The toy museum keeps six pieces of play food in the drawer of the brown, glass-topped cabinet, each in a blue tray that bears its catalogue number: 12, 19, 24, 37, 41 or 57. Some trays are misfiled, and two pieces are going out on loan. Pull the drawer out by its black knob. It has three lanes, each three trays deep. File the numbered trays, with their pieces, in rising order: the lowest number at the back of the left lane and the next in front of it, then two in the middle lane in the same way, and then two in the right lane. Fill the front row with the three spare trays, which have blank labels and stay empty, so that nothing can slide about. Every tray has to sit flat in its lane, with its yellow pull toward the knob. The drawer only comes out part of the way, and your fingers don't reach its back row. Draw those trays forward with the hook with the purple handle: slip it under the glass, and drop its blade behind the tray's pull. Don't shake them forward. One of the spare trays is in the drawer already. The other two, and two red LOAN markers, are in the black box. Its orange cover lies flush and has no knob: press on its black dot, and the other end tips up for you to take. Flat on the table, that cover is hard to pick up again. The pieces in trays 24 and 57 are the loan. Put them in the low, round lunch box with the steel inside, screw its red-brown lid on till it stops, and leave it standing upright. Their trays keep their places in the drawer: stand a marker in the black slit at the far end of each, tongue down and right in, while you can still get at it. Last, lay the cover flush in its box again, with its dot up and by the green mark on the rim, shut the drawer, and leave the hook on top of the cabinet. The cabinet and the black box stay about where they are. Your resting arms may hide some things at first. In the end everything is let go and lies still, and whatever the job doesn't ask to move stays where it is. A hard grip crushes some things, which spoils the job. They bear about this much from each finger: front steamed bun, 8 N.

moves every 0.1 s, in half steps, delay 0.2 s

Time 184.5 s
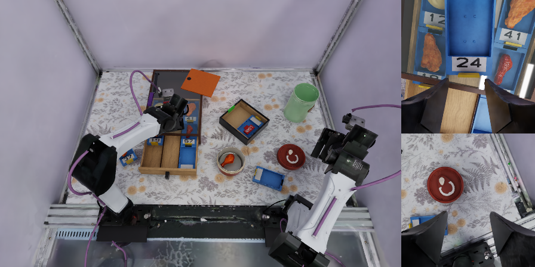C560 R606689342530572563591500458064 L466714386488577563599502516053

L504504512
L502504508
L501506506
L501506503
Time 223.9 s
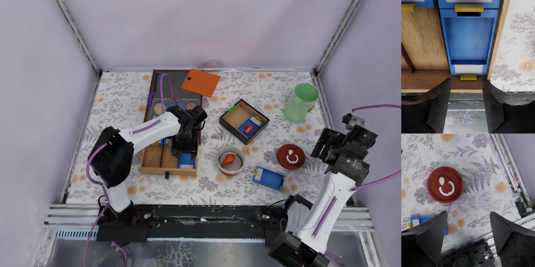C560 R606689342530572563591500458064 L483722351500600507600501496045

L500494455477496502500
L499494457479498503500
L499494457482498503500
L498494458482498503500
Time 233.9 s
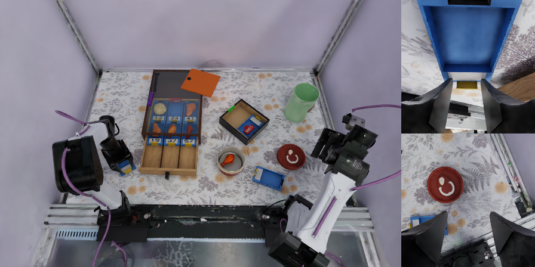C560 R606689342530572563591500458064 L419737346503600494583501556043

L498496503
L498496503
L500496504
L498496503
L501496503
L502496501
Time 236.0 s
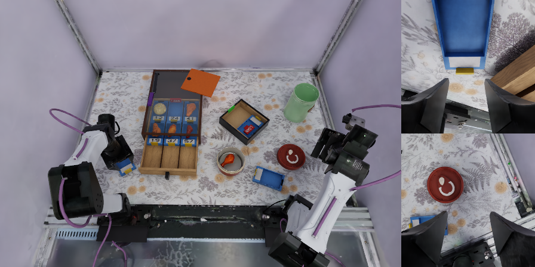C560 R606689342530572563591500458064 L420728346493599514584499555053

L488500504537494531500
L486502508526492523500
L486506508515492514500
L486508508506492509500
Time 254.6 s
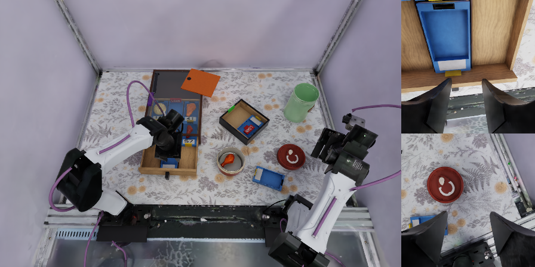C560 R606689342530572563591500458064 L471719350510597522599491493045

L546494593545490504500
L544484592544490502500
L543480586542490501500
L537480576540490500500
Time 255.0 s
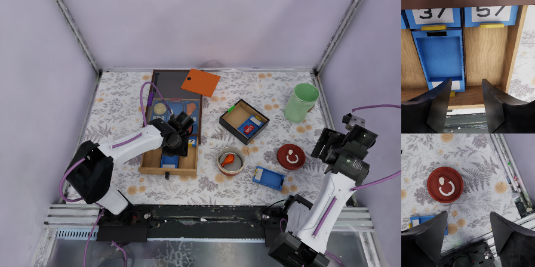C560 R606689342530572563591500458064 L475723357505594533600498493045

L531478567536490499500
L523476557530490498500
L521476553527492498500
L520476551525492497500
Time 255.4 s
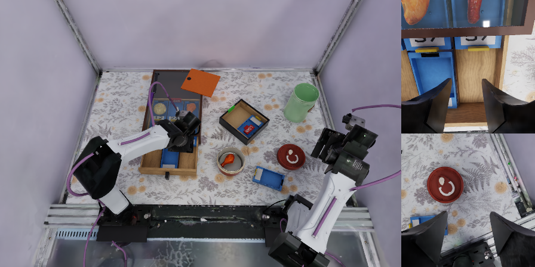C560 R606689342530572563591500458064 L479724363503590543600500493045

L523476550525492497500
L524476548525492497500
L523476550525492497500
L522474547523492498500
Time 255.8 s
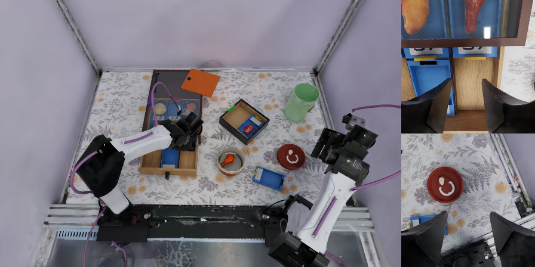C560 R606689342530572563591500458064 L481725366502588547600502493045

L518472542521492497500
L514472537519492496500
L510472532519494496500
L511474531517494496500
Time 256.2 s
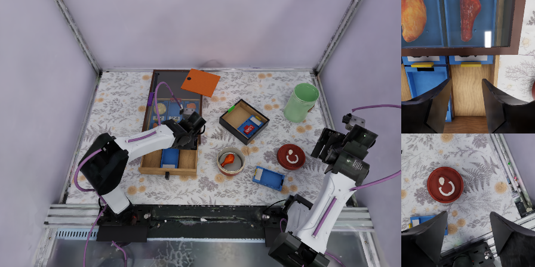C560 R606689342530572563591500458064 L482725368501587550600503494045

L510474530517494496500
L510476525514494497500
L507482519511496497500
L504488509507498497500
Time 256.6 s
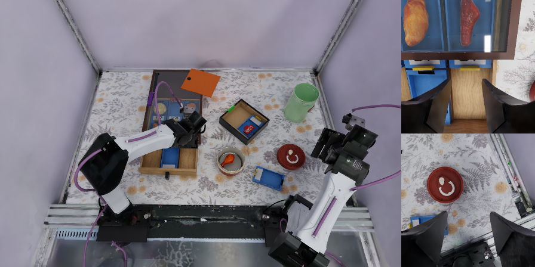C560 R606689342530572563591500458064 L483724370500584554600503495045

L501496503
hold
hold
L498500496
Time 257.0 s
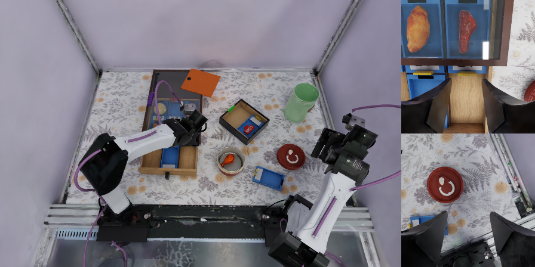C560 R606689342530572563591500458064 L484722372501582557600502497045

L498500496
L498500496
L498500496
L498500496
L498500496
L498500496
L498502496
L498504496
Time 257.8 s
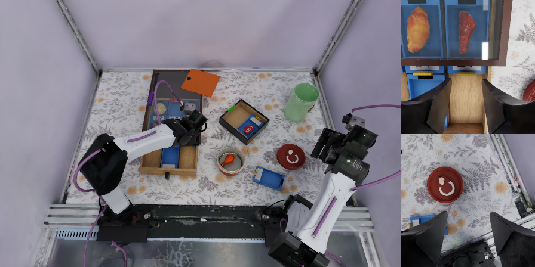C560 R606689342530572563591500458064 L484722372501582557600501497045

L498506496
L498506496
L498506496
L498504496
L498504499
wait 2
L500514500
L500524500499498502500
L501524503
L504524505
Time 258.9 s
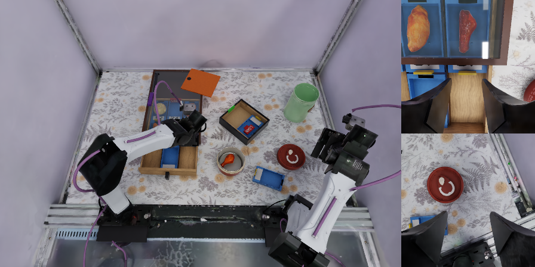C560 R606689342530572563591500458064 L484722372501582557600501497045

L505526508
L503532507
L501534506
L503532507
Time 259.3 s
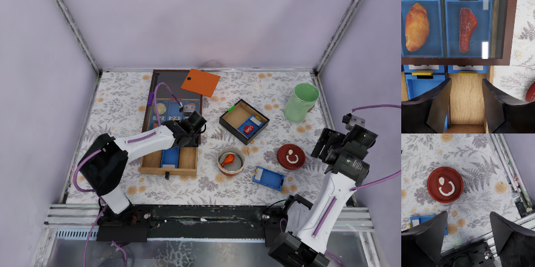C560 R606689342530572563591500458064 L484724372501582557600501497045

L503532507
L503526507
L503522507
L503516507
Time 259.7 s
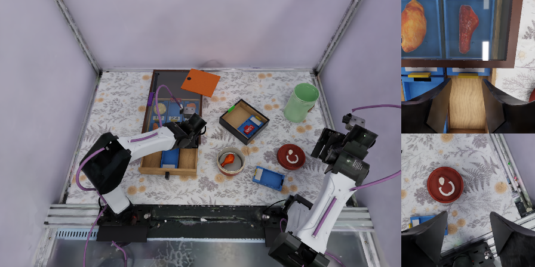C560 R606689342530572563591500458064 L483727372501582557600501497045

L503514507
L501516506
L501516506
L500514504
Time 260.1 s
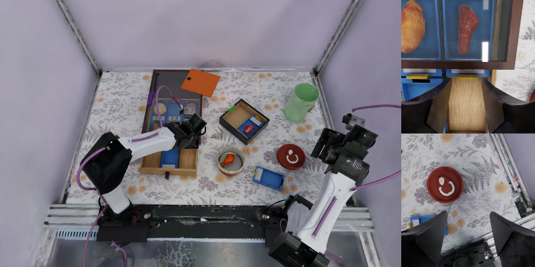C560 R606689342530572563591500458064 L484727372501582557600501497045

L500506504
hold
hold
hold
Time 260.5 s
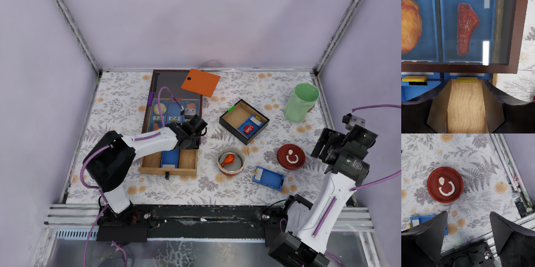C560 R606689342530572563591500458064 L484730372500583556600502497045

hold
L499498502500500500460
L499498502500500500460
L499498502500500500468
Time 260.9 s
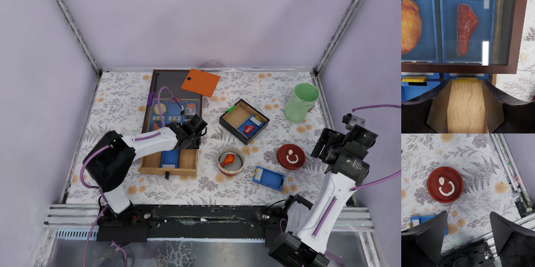C560 R606689342530572563591500458064 L484729372500583557600501497039

L500498500500500500472
L500498500500500500472
L500498500500500500472
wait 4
L501486498488502500490
L500472496476502501490
L501470465476502501490
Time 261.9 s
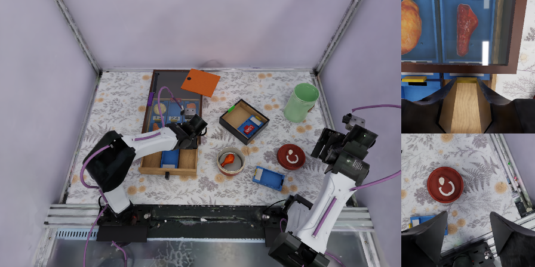C560 R606689342530572563591500458064 L484729372500583556600501497029

L499478433478502501490
L498490432484504499490
L493488413484502499490
L493484406485500498490
